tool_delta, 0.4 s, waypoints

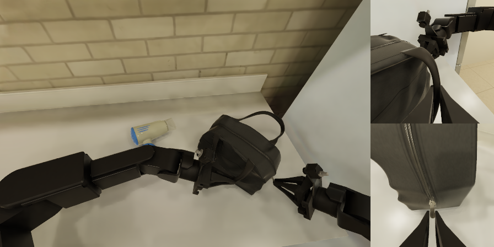R 273 489 170, -62 54 57, 69 3 72, 8. L 121 437 161, 97 15 -20, -20 -1 -98, 8. Base. Camera 569, 0 78 63, 100 0 0

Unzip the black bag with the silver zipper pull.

R535499480498489500495 L499502501500499500492 B500500500
